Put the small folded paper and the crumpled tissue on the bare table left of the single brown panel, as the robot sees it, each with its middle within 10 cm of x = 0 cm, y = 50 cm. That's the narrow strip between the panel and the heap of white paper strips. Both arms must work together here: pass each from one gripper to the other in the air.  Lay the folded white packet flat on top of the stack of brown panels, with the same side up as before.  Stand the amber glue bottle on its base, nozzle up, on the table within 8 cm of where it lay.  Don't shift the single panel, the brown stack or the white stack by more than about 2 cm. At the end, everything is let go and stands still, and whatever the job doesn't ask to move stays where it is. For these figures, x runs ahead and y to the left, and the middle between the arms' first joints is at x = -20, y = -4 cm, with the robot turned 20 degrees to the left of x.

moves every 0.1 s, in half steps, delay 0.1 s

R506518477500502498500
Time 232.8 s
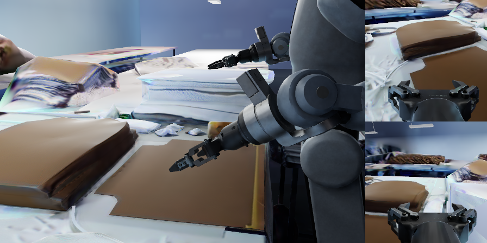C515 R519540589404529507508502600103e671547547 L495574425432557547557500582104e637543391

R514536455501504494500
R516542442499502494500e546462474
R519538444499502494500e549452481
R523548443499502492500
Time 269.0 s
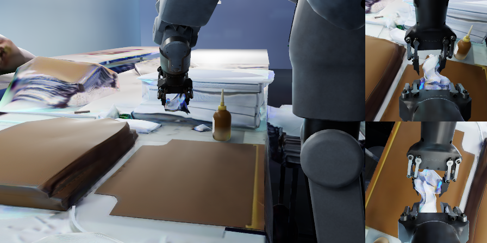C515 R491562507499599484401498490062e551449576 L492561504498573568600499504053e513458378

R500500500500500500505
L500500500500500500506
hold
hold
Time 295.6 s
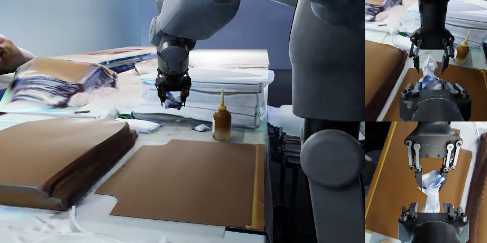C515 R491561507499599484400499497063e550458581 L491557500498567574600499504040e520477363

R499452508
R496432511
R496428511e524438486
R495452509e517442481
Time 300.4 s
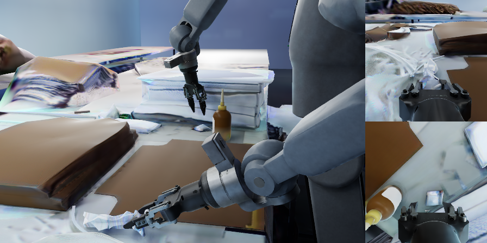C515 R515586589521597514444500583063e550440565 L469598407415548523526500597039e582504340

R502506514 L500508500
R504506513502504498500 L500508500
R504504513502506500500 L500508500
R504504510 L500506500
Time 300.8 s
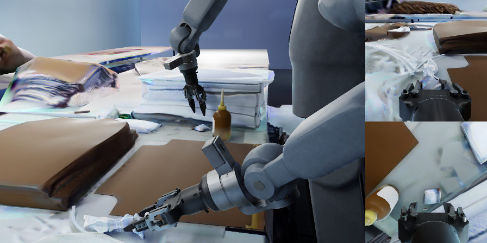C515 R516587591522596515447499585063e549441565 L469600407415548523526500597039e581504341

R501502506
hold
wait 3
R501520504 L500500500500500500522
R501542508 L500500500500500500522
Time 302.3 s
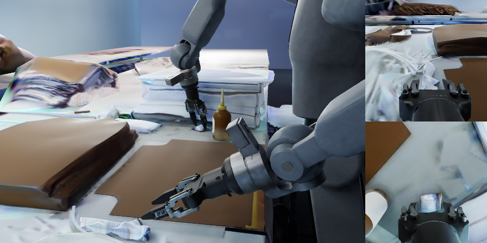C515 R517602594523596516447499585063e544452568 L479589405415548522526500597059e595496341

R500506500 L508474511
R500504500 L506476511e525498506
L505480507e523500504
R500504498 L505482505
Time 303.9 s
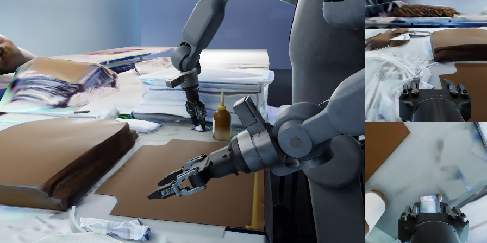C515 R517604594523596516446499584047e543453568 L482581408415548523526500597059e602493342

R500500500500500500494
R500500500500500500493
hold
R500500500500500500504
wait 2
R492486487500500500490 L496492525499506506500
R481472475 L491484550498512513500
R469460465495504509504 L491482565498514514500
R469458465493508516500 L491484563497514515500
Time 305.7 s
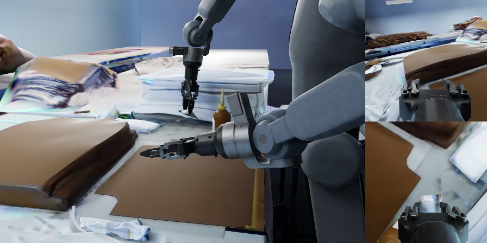C515 R501581575484598492469503595047e565434577 L476571442415526546550516585059e579504341

R475452460482518527500 L490484559497514515500
R476456457482518525500 L492486558497514515500
R478462455483520521500 L494486560498514513500
R478464453485522519500 L496488558498514513500
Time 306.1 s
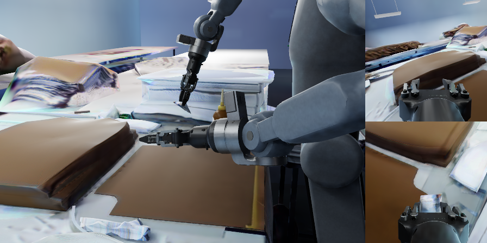C515 R495572567464592484482510598047e576431583 L475567455418518554557524579059e576512343

R479468451484526513500e535506526 L498486559498514514500e512560520
R481474451483528509500e527510524 L500490559496514513500e510560523
R481478449485530507500 L500490559496514513500
R483482448486532502500 L502488559498514513500
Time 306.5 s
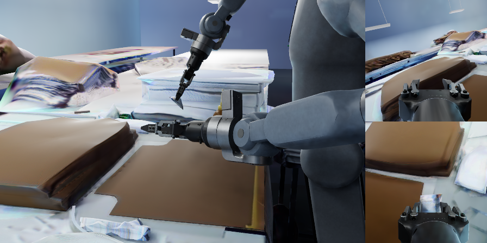C515 R491567559455587483500519598047e581432587 L475565466422512561562531572059e577522346

R482482446484532503500 L504492560498512513505
R482484446484530503500e505530528 L507492562498512513505
R484486446486530502500e507544539 L509494561498514513505
R482484446484532503500 L510492559496514513500
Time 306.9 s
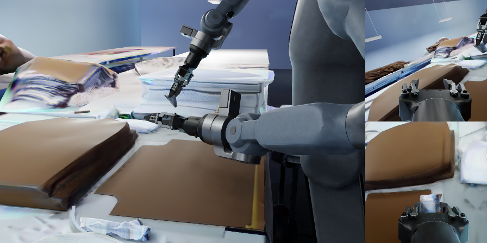C515 R485563548448584487526530592047e582438591 L477562480428505570566539564063e575533352

R484484444484532503500 L511494561496512511500
R483486448484532503500e504612568 L513492563498512511500e496548535
R484486444482532503500e500638569 L513494563498514513500e496546535
R484486444482532503500 L511496561498514513500
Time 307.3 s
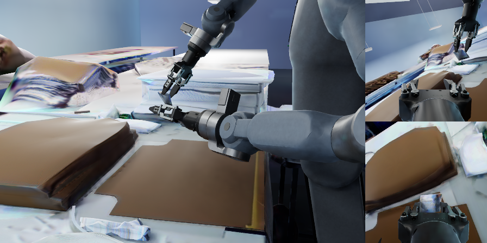C515 R481559539443582492547540579047e581452600 L480560493435501576568547557065e573541357

R491492459488516500500 L504498536499508506500
R494494468490514500500e481558509 L506498532499506504505
R489490471490522502500e475564506 L509498539497508507505
R490492465490520502500 L509496539499508508500
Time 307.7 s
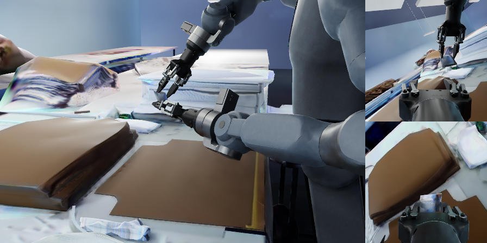C515 R479557532441580495558547567047e577467604 L481558501440498580568551552068e571546362

R494498475494510501500 L504500522499504504500
R495496483496508501500e486538500 L505502519498504502500
R495496485496510501500e486548500 L506500521499506504500
R495496481494510501500 L506500521499506504500
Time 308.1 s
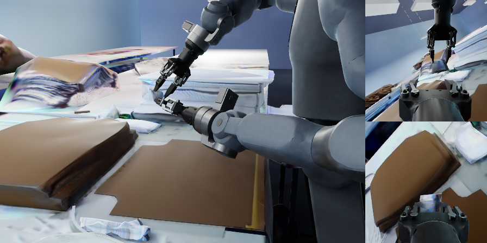C515 R477556528440580497563550560047e573474603 L482558506443497582568554550069e570548364

R495498483496508501500 L503502518
R496496487496506501500e489536498 L505500515e502514514
R498498488496506499500e492546501 L505502515500504502500
R498500488496506499500 L502500514
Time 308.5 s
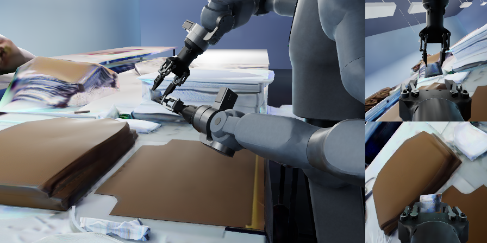C515 R477555526440580498566551555047e570480603 L483557509445496583568555548069e569550366

R494496489496506501500 L500502512498502502500
R496498490e493536497 L504502511
Re498534500 L501502506
R502504498 L503502504
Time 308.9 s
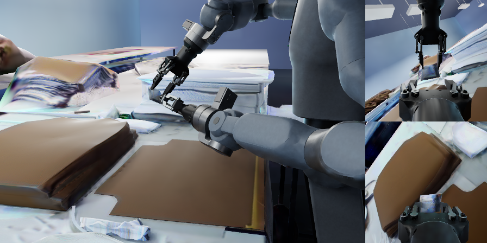C515 R476555524439579498567552552046e569485602 L483557510445496584568556547069e568551368

L502502502
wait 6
L485502521
L476502535
L477498528
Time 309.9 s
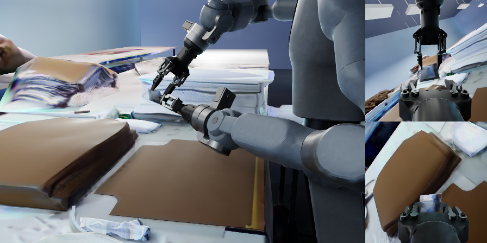C515 R476555524439579498567553552046e570487602 L482557513446496584568556547069e567553370

L481500522
L483500521
L483500519
L486502515
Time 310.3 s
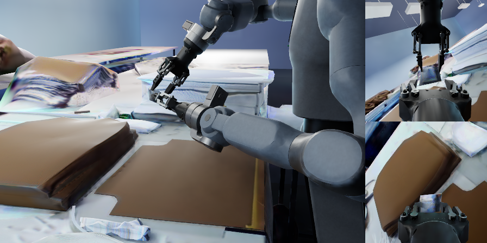C515 R476555524439579498567553552046e570487602 L478557519446496584568556547069e564557376

L490502512
L492502512
L492500510
L492500510
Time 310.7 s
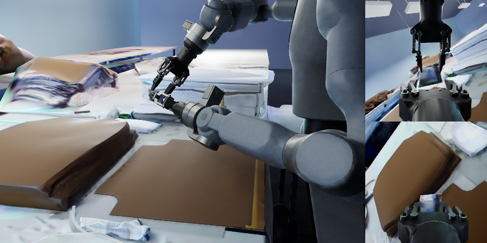C515 R476555524439579498567553552046e570487602 L476557521446496584568556547069e563559378

L492500510
L494500509
L495500505500500500469
L498500500500500500469
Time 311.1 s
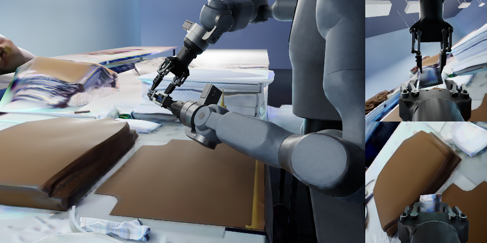C515 R476555524439579498567553552046e570487602 L475557523446496584568556547061e562559380

L498502498500500500478
L498500498500500500490
L498500498500500500491
L498500498500500500491
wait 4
R500500498500500500523
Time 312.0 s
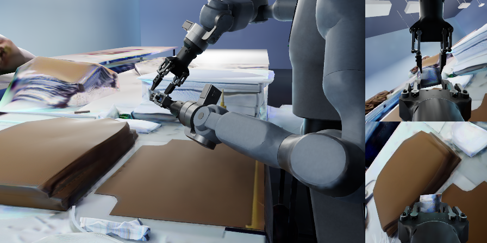C515 R476555524439579498567553552046e570487602 L475557523446496584568556547049e561559380

R500500498500500500523
R500500498500500500517
R500500498500500500505
hold
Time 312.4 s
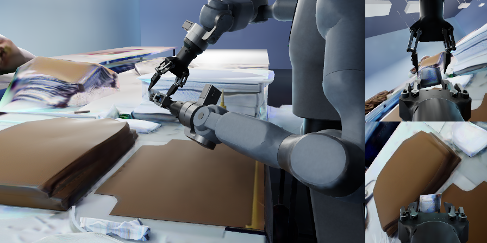C515 R476555524439579498567553552067e570486603 L475557523446496584568556547049e562559379

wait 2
R506486511502500500500 L512502474
R512474522504500499500 L523506445500498498490
R500478536506500501500e520520511 L523512433501494492490
R489494541510500500500e514534508 L521512435502492487490
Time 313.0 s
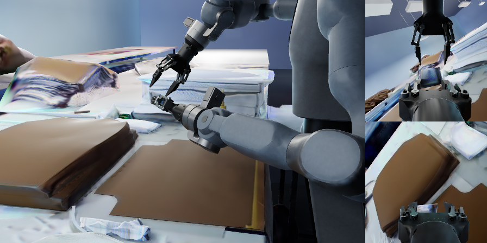C515 R477551528439579500567551554067e571486603 L478559513444498583569555548049e565555373

R490508536508502497500 L517510444500492488490
R487506539508500497500 L517512444500492488490
R482504546510500498500 L518512438502492487490
R483504544510502498500e507512503 L517514444500494490490e538468465
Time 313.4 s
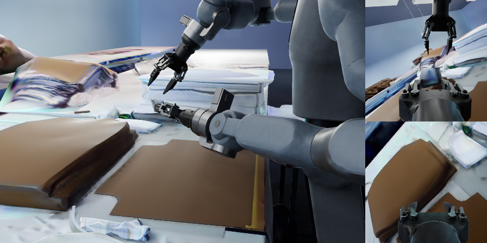C515 R475552534441580504567547557067e573489604 L480562502440502580570549552049e571548364

R485506541510502498500e504514501 L515514445500492488490e539466469
R483510542510500498500 L515516436501490484490
R481510544510500498500 L516516438500490486490
R480510548512500498500 L514516439500490486490
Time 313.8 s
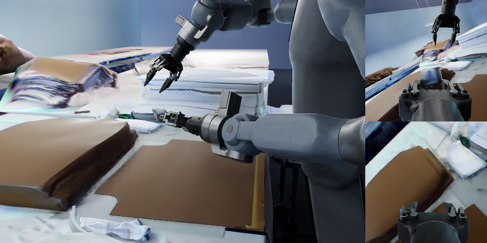C515 R471554543442581511568541561067e573490604 L483566488434510575571541557049e579538356

R476510551512500498500 L515518436501490484490
R478510549512502498500 L516518438502490486490
R478510549512502498500 L516518438500490486490
R478512547512500498500 L515518434499490484490
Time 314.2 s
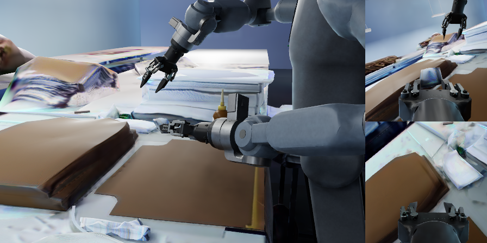C515 R467555551443580517568535564067e573489604 L485570476431516570571534562049e582528349

R478512547512500498500 L514516439499492484490e524444475
R477512545511500496500 L516520438499490484490e527448481
R475510545512500498500 L515520434501490484490
R476510547512500498500 L516520438502490486490
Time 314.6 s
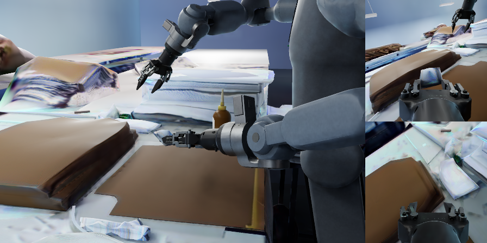C515 R462558560444580524569528567067e572489603 L487574462428524565570526567049e586516344

R479514544512500498500 L513520437500490486490
R477512545510500498500 L515522434499490484490
R479514542510498498500 L516520438499490484490
R477516545510500498500 L516522438499490484490e547464500
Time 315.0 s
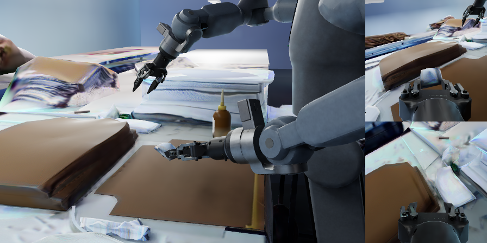C515 R458560569445578529568522569067e570489603 L489578448426532560567518572049e590505341

R477520543510500498500 L513522435499490484490e554470505
R479518542510500498500 L511522433500490486490
R483524542510500496506 L509526434500490486490
R479524542510500496506 L508530430500490486490
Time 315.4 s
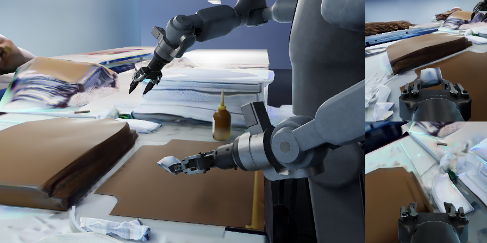C515 R453564578446576535568516571069e568489602 L492583434427541555563510577049e599498342

R481524540508500497500 L507528434498492488490
R481526542508500499507 L506532432498490488490
R479530544510500498507 L504534430500490488490
R485530539508500497505 L503532438500492490490
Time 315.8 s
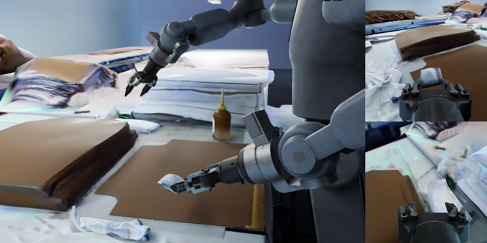C515 R449568585446575539568511572076e566490600 L493588423427546551559505580049e603494342

R481532542508500497508 L501534439499494492490
R476538551510500498506e488530490 L501540437498494490490
R486532535506502499505e493526493 L500530453499494492490e513506504
R489530532504502497507 L499528460499496496490e511512504
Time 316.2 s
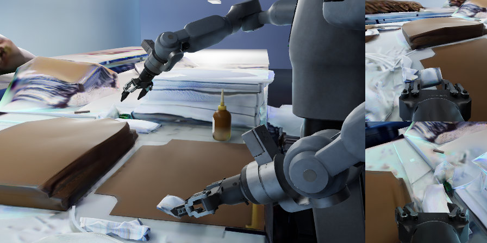C515 R445575595448573544568505573084e563494598 L493595411429552547556501583049e604493343

R479524532506500499507 L497528460499496496490
R484530535506500499505 L498534456499496494490
R494522521 L500520476
R495516519504500497506 L502514487
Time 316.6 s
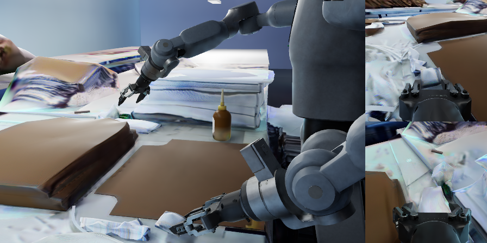C515 R441579600448572546568503573090e561496597 L492600404429553546555500584049e604495343

R491514518504500497506 L504512497
R493518517502500500505 L504514497
R495514517e499516496 L502510498
R497514515502500498500 L502508498
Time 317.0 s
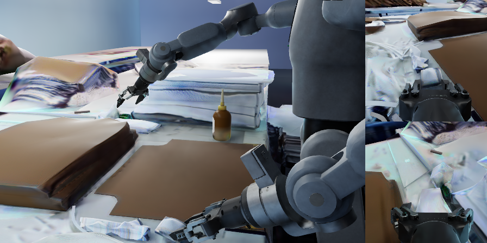C515 R439581602448571547568502573095e560497596 L492601403429553546554500584049e604496343

R496510511 L502508498
R494508509502500500500 L502508498
R496510511 L502508498
R497510509 L502508500
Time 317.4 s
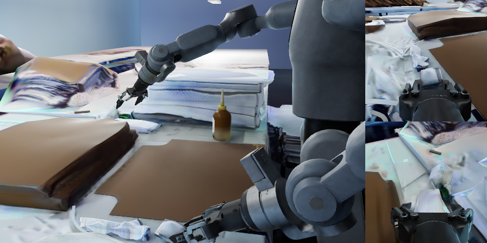C515 R438583605448571547568501573096e560499595 L492602403429553546554500584049e603496343

R499506506 L502506500500498498518
R500504502 L502502500500498500518
R502504500 L502500500500500500513
R502504500
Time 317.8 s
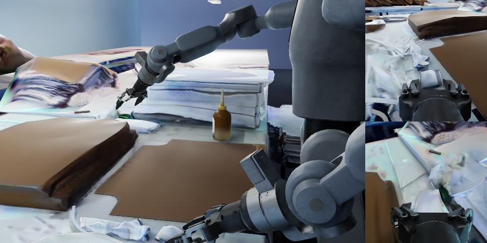C515 R438583606448571548568500573096e559499595 L492603403429553546554500584064e603497343

R502504500
hold
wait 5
R481514518 L508494497
R460530536502500500500 L517486491
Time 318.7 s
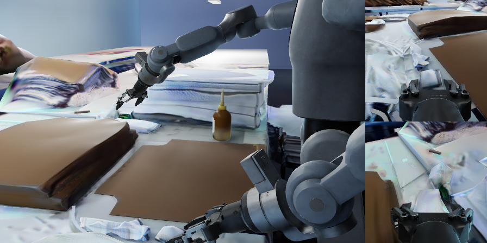C515 R436585606448571547567501574096e558500593 L493603402429554546554500584065e604496343

R463530543 L517484491
R465532545502504500495 L515480493
R460534548500504500495 L517474493
R472526535 L513480496
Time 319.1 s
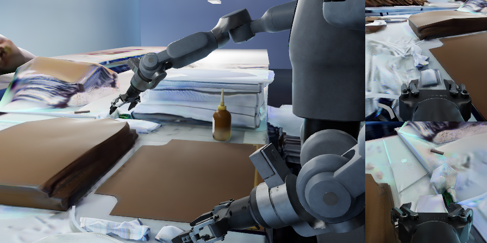C515 R427592612448571547567500574093e552505587 L496599400429554546554500584065e608492344

R485526531e486530476 L514476498
R486534523e487534472 L518468499
R492544512 L520464499
R496532511 L514466502
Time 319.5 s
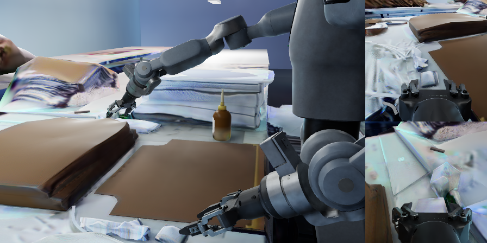C515 R424599616448571548568500574092e548510581 L500593399429554546554500584065e614488346

R498520511 L511474502
R501516506 L507478505e531498515
R500514502 L505480505e531502515
R500512498 L501480506
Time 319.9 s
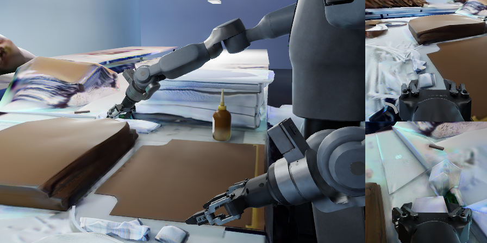C515 R424602618449571548568500573092e547512578 L502588400429554546554499584065e619485348

R499508496 L501484506
R500508498 L503488504
R498508498 L503486504e520504511
R500508498 L503486504e525508514
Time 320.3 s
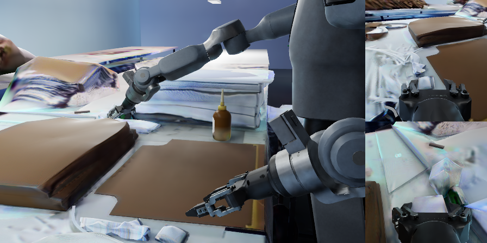C515 R424603618449571548568500573092e546513577 L502586400429554546554499584065e622485350

R500508498 L501488504
R500506498500500500460 L499492504
R502504498500500500460
R502504498500500500460
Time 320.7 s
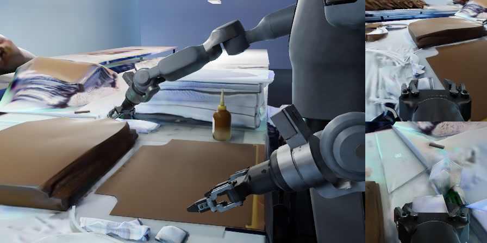C515 R424604618448571549568500573085e546513577 L502584401429554546554500584065e624485351

R502504498500500500460
R502504498500500500460
R502504500500500500460
R502504500
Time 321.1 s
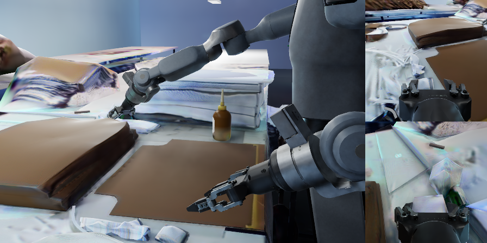C515 R424604618448570549568500573085e547513578 L502584401429554546554500584065e624485351

R502504498
R502504498
R502504498
R502504498
R502504498
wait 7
R504472497
R508442497
R503412491500496500490
R494390489501494504490
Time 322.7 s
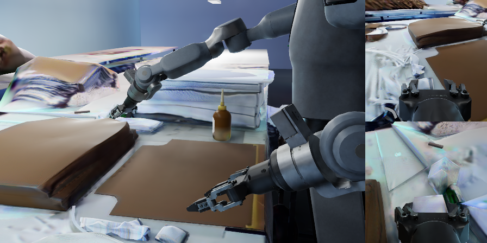C515 R427597617450572548568498574085e550509583 L502584401429554546554500584065e624485351

R494388479501492504490
R497394470501490504490e534466541
R488406455499484504490e528476532
R482420442499480504490
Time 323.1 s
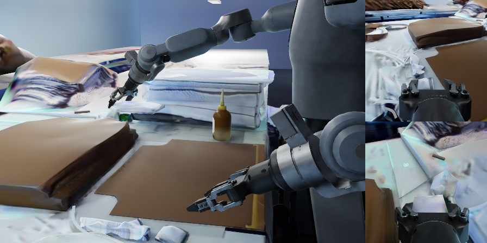C515 R428580611446572544562499579084e555502590 L502584401429554546554500584065e624485351

R473440438501478504490
R466456435501476504490
R473468450501482504490
R471476450501482504490
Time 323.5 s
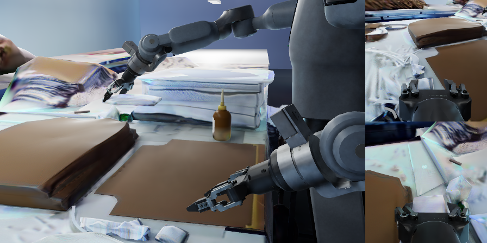C515 R424574598439572534549500587084e556499592 L502584401429554546554500584065e624485351

R463482441501478504490
R462484436502478502490
R476482466502488502490
R474480466501488504490
